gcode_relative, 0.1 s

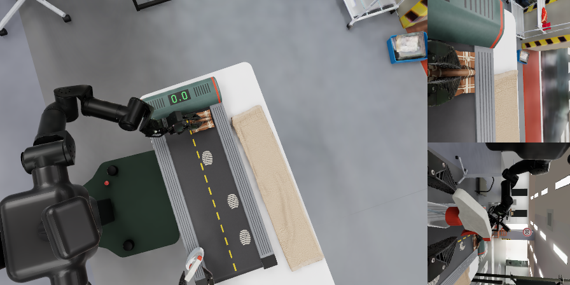R 336 -287 245, -2 100 -5, 100 2 0, 70. L 506 302 92, 81 4 -58, 4 -100 -1, 12. Camera 490 21 1477, 4 12 -99, 97 -25 1

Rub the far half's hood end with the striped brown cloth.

T1 G91 G1 X0.0 Y0.0 Z0.0 A0.0 B0.0 C0.0 S70.5
T2 G91 G1 X0.1 Y-1.3 Z-2.5 A0.0 B0.0 C0.0 S0.0
